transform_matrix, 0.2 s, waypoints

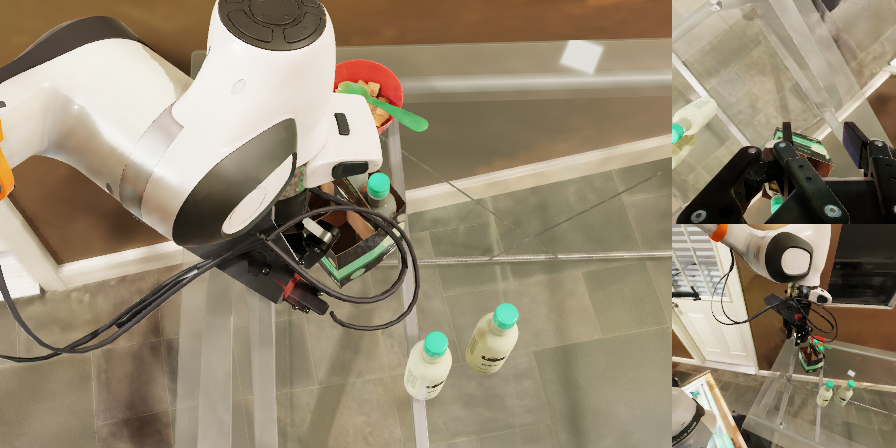R 425 -88 284, -8 5 -100, 12 99 4, 48. Camera 146 -296 1076, 38 18 -91, 43 -90 0
matrix: -0.990 0.118 -0.083 0.425 0.114 0.992 0.050 -0.088 0.089 0.040 -0.995 0.284; gripper: 0.048

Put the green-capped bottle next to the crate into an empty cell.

matrix: -0.983 0.177 -0.058 0.432 0.175 0.984 0.031 -0.131 0.063 0.021 -0.998 0.272; gripper: 0.049
